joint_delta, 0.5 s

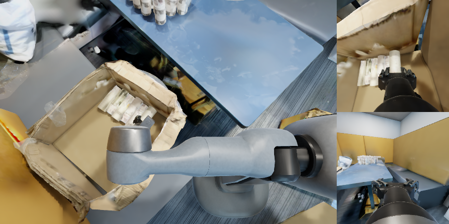R joints -93 70 101 118 29 -29 -75, 305 -441 444, 89 39 -25, 41 -91 2, 103. L joints 55 12 50 -94 -51 -17 -5, 228 604 98, 49 1 -87, -59 -73 -34, 50. Camera -23 470 1091, 28 0 -96, -1 -100 0

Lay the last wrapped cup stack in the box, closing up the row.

L493403492577468519506459
